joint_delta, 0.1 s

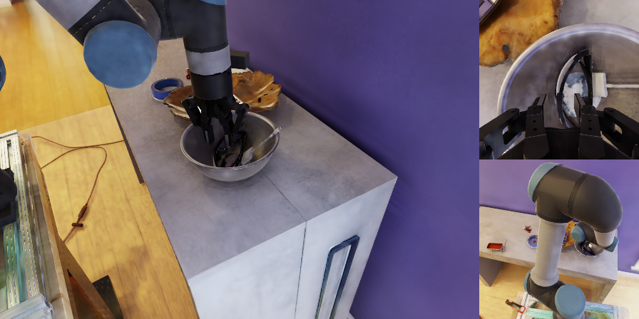R joints -204 -73 132 -150 -90 -61, 443 -53 60, 1 0 -100, 60 -80 1, 34. Camera 223 -538 440, 37 67 -64, 85 -52 -6

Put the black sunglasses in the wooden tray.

R502527505471500501497
